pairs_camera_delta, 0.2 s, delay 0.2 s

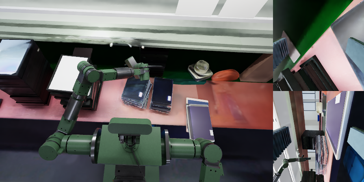R 501 403 1037, 3 -89 46, -2 46 89, 85. L -54 -166 1163, -34 -6 94, 53 82 24, 86. Camera 1176, 2 -46 -89

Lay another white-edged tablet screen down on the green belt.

R: position x=+0 y=+0 z=+0 grip=+1 | L: position x=+114 y=+91 z=-47 rotation rx=-20.5 ry=+17.8 rz=-10.8 grip=-1
